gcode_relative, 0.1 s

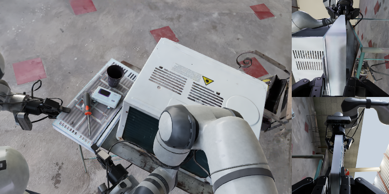R 307 156 28, 52 85 5, -1 -5 100, 21. L 421 319 34, 9 -100 -1, -4 1 -100, 36. Camera -6 2 1007, 53 1 -85, 25 -96 14

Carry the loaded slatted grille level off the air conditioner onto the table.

T1 G91 G1 X-0.6 Y0.3 Z0.0 A0.0 B0.0 C0.0 S0.0
T2 G91 G1 X-1.5 Y-0.2 Z-1.0 A0.3 B0.4 C-0.1 S0.0
